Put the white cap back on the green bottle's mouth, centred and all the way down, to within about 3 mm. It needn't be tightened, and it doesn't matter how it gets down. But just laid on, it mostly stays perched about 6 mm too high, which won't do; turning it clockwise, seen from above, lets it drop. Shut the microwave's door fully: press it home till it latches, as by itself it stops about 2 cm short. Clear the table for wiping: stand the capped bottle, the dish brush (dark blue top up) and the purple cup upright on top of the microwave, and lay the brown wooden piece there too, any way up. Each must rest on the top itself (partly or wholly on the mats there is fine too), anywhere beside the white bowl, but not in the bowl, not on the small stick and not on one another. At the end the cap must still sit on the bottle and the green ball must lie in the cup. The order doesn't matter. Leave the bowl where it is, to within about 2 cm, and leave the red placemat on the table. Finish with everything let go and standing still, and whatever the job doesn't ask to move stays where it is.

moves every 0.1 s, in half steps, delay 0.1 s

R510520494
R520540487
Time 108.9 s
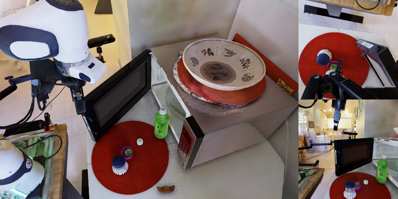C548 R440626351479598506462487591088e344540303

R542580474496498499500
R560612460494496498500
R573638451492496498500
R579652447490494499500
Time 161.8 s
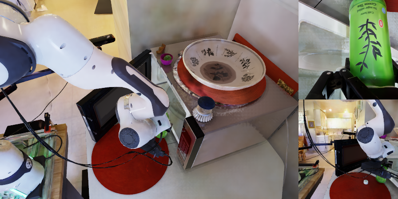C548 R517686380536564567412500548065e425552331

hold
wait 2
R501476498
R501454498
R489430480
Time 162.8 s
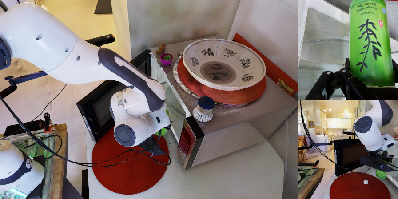C548 R515674375538564567413500549065e416545327

R396458349
R395474345
R401482347
R413500356498494499490
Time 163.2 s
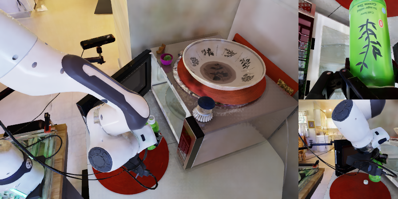C548 R502669352538564567413498550065e403538318

R423516365497492497490
R441540397497492497490
R456560426496492499490
R476570458496492499490
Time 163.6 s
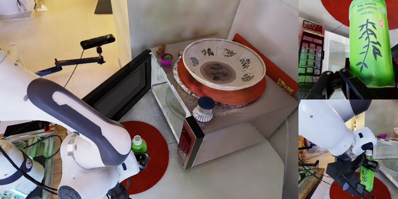C548 R491670333539562568414498551065e397536312

R491578479494490500490
R503572488493492502490
R513564491494494500490
R521552491496496499490
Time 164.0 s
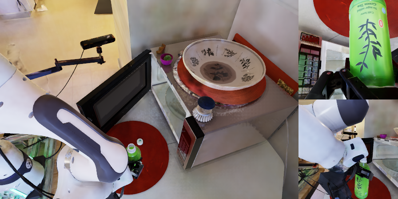C548 R486678330537563568413498549065e402538311

R525544492
R525538492
R523536490494496498490
R523530492494496498490
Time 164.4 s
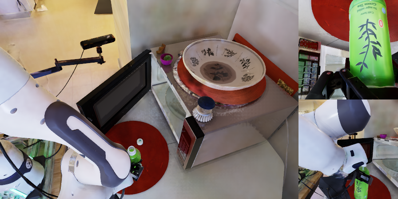C548 R486682330537563568413498549065e406539311

R523524492496496499490
R523520492
R521520491
R521520491
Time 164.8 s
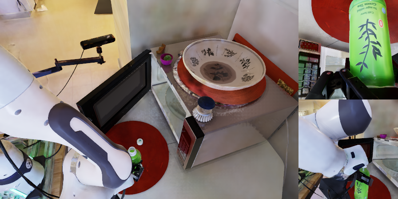C548 R486683330536563568413498549065e408540312

R519520491
R517518492
R512516495
R507510498
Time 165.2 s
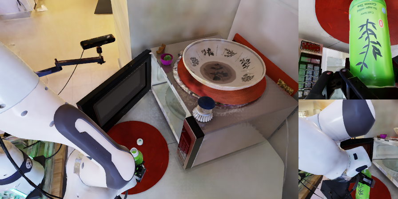C548 R488684329536564568412499548065e410541312

hold
R500496500
R498492499
R496492499
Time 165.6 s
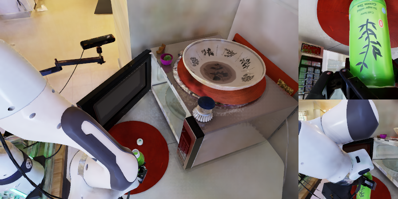C548 R489686329535564568412499547065e412542312

R496492501
R496492501
R496492501
R496492501
R496492501
R496492501
R496494501
R495496503
R494498500
R496500501
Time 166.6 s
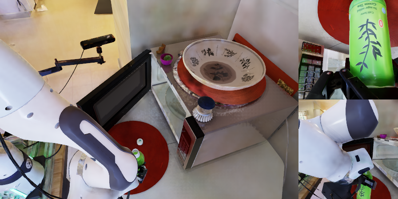C548 R489685329536564568412499547065e412542312

hold
hold
hold
hold
R501500498498500499524
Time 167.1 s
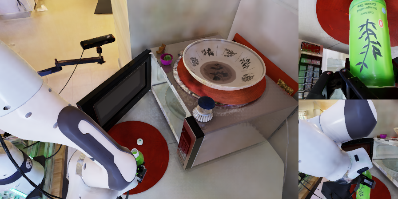C548 R489685329536564568412499547065e411542312

R501500498498500499524
R501500498498500499524
R501502498498500499517
R501502498498500499505
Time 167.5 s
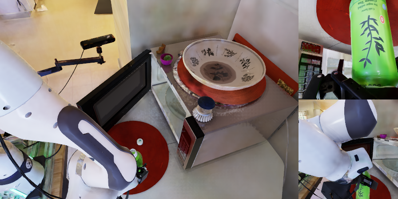C548 R489685329536564568412499547086e411542312

hold
hold
hold
hold
hold
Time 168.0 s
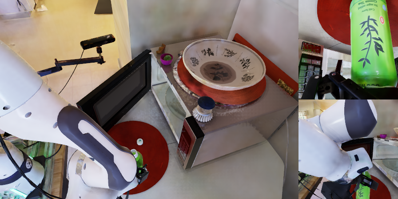C548 R489685329536564568412500547088e411542312

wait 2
R497494497
R492488490
R488480482
R484474475
R477468469
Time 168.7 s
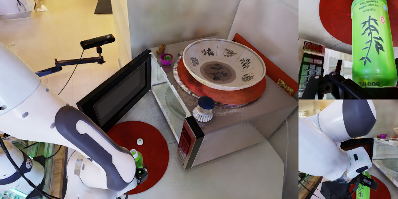C548 R489684327537564567412500548088e410541311

R474464466
R468456458
R465450453
R472428445500504508500
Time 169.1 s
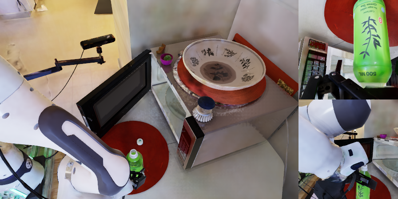C548 R486680322538565566412502548088e404539310

R479408440495508509500
R510378449488516513500
R534358459479520515500
R555356488476524518500
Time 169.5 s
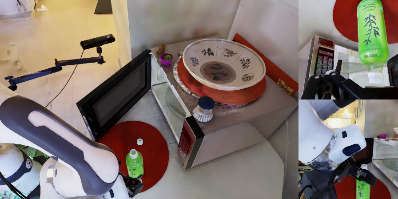C548 R486668313538569562415500552088e391535308

R565362511474526520500
R565390543473526522495
R562416562473526524495
R550452582472526526491
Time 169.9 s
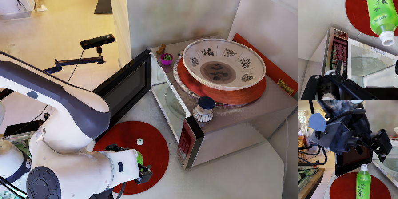C548 R494648315539579547423500563086e374533311

R539476593474526528495
R527502600474526528491
R518518600476528529495
R511540596475528531492
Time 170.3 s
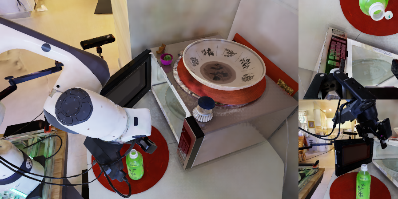C548 R498642331534589532432500573076e371533315

R508558591475530532500
R510582586476532535492
R512600584477534537495
R511628580478536542491
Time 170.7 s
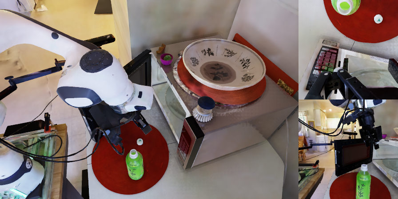C548 R494648346525596515444501583068e376534320

R510650577479536548495
R508670569483538549494
R510684563484538550500
R510684548488534544500
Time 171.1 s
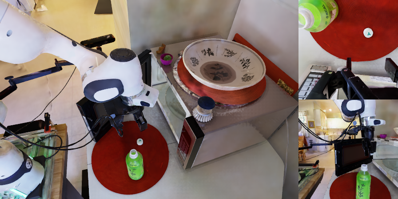C548 R491667358507600502460501592060e395537322

R508680539489528541500
R509654521489522532500
R508630508489516526500
R511594499489510518500
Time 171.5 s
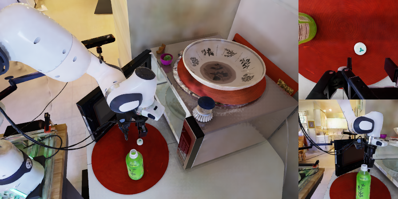C548 R489691364489599500473497596059e418546323

R510568494489506509500
R510542492490504506500
R510526492491502504500
R512518493493502502500
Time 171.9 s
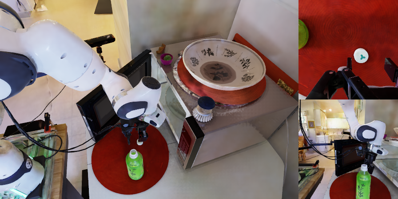C548 R488700365484599499476497597059e426552324

R512516493493502502500
R512516493493502502500
R510516492493502502500
R510516494493500504500
R507516496495500505500
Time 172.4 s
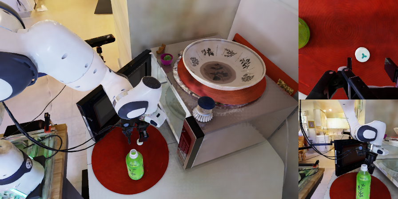C548 R489700364485599498476498597059e427552324

R504512499
R502506501
hold
R498496499
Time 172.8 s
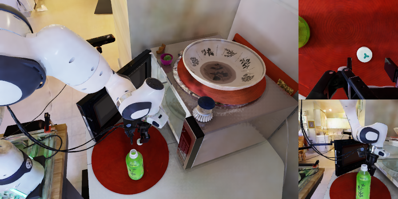C548 R490702364483598496477499597059e429554324

R498494499
R496494499
R497494497
R497494497
R497494497
R497494497
R497494497
R497494497
R497496497
R497496497
